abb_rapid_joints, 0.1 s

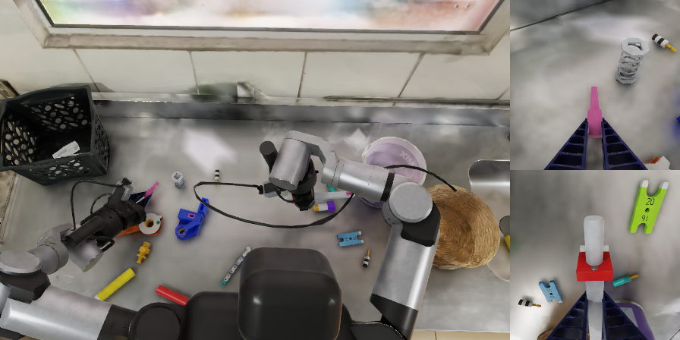R joints -105 -45 81 -91 -95 96 -114, 393 -127 120, 2 -20 -98, 100 8 1, 16. L joints 95 120 49 -106 73 -28 77, 412 359 39, 73 -42 -53, -50 -87 1, 16. Camera 7 32 1181, 40 0 -92, 3 -100 1
T_ROB_R: MoveAbsJ [-105.1,-44.6,81.1,-91.1,-94.6,95.7,-114.0], vmax, fine, tool0;
T_ROB_R: g_MoveTo 16.1;
T_ROB_L: MoveAbsJ [95.0,120.1,49.1,-105.8,73.3,-27.6,76.6], vmax, fine, tool0;
T_ROB_L: g_MoveTo 15.8;

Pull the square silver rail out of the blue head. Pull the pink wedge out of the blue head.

T_ROB_R: g_MoveTo 0.0;
T_ROB_L: MoveAbsJ [97.0,122.6,49.1,-104.1,76.0,-29.1,78.9], vmax, fine, tool0;
T_ROB_L: g_MoveTo 0.0;
